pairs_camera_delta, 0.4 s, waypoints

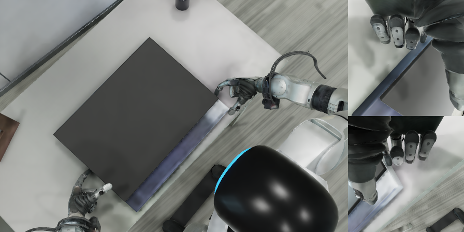R 139 -32 1031, -52 76 39, 44 63 -64, 60, tips -15 -68 143, -14 -148 138, 5 -87 91, 15 -92 76, 29 -94 73. L -174 167 961, 72 -62 31, -54 -22 81, 86, tips -13 48 141, -14 163 132, 11 88 87, 20 92 76, 34 96 72. Camera 1763, 0 -23 -97

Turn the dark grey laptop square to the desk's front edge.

R: position x=+7 y=-10 z=-6 rotation rx=-0.5 ry=-0.5 rz=-0.2 grip=-1 index index_x=+0 index_y=+1 index_z=+0 | L: position x=-9 y=+7 z=-9 rotation rx=+0.2 ry=+0.3 rz=+0.3 index index_x=+0 index_y=-1 index_z=+0
